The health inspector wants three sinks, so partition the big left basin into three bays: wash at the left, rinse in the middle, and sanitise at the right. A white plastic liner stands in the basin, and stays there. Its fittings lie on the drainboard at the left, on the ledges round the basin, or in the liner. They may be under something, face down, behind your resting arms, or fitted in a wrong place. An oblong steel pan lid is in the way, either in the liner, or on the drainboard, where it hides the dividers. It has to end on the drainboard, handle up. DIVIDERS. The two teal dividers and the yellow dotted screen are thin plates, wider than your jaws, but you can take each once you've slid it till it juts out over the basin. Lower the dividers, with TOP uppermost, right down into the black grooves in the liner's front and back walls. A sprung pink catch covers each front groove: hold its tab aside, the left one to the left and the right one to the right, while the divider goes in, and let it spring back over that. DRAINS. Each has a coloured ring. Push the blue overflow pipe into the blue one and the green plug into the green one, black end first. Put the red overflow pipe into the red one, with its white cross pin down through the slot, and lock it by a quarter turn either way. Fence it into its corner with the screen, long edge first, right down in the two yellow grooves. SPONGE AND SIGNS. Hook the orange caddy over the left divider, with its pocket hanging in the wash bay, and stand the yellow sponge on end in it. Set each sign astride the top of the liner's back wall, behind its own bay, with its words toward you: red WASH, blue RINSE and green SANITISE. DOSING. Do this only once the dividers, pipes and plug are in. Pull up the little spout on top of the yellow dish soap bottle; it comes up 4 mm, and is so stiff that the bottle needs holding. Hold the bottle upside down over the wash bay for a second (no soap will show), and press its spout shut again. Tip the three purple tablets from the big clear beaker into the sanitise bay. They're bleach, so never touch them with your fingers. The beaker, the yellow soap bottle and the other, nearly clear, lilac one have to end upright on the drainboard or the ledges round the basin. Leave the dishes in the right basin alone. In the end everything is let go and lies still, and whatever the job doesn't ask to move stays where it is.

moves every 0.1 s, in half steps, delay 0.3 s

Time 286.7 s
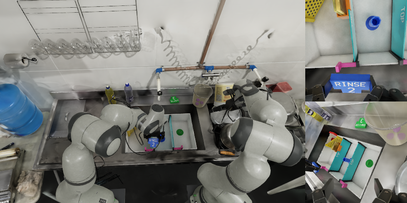C556 R599762410439578517575549545080e594646309 L501804374492599489600507496072e446657322

L525510548533498521490
L522512558535498516490
L520514568534498509490
L519514570535500507490
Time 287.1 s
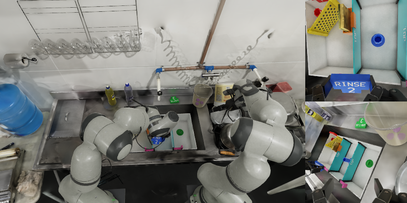C556 R599762410439578517575549545080e594646309 L508806382473595513596527504072e458661321

L514510548525502502490
L512512549521504498490
L509510563525504494490
L508512566525504494490e527524502
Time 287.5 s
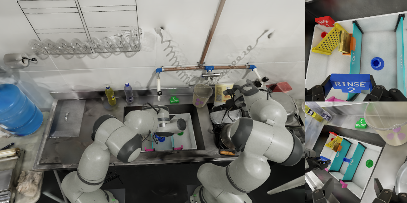C556 R599762410439578517575549545080e594646309 L511808395468588534595531511072e466667322

L511516556523506492490
L514510564524508490490
L508510566524508490490
L506516565522506491490
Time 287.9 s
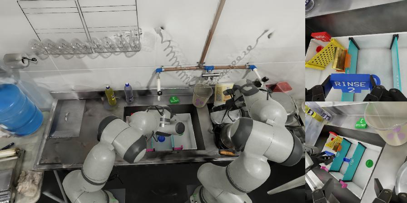C556 R599762410439578517575549545080e594646309 L513810406472583548596525512072e469670323

L513512566524508490490
L514510564523508488490
L509514563523508488490
L508512566523508488490
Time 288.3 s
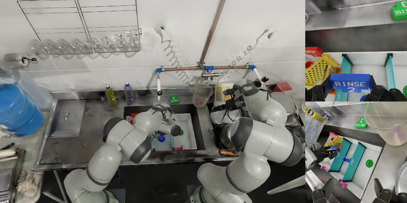C556 R599762410439578517575549545080e594646309 L514812419480576562598516511072e474676324

L513510562521508489490
L507508532510506493490
L505508526507504495490
L504508529507502495490
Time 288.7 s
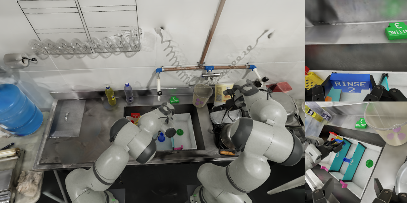C556 R599762410439578517575549545080e594646309 L516814433490565575599507508072e479684326

L504514535507502497490
L502514525506502498490
L504506520
L503504516504502498490
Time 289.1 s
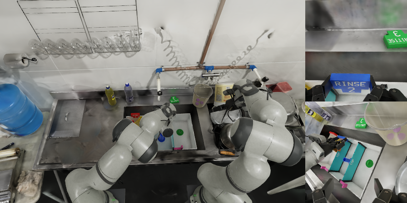C556 R599762410439578517575549545080e594646309 L516816440494560579600503506072e480689328

L503508516
L502508514503502497490
L503506512
L502508506e490504513
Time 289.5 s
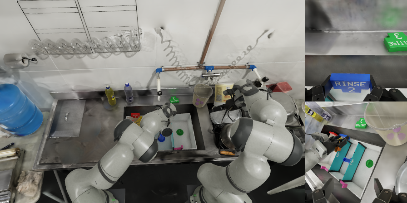C556 R599762410439578517575549545080e594646309 L517817444495558581600502505072e481692330

L501510502e488504514
L499508503
L500502500
L504500498
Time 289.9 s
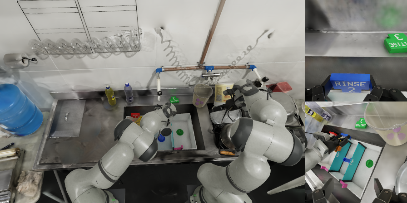C556 R599762410439578517575549545080e594646309 L517818445496558582600500505072e480694331

hold
hold
hold
L500508500503500501490
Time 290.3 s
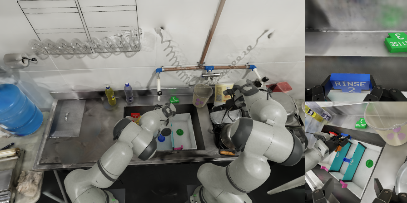C556 R599762410439578517575549545080e594646309 L517818445496558582600500505072e479694332

L500514500
L503518501
L505514502
L503510503
L501514502e488506514
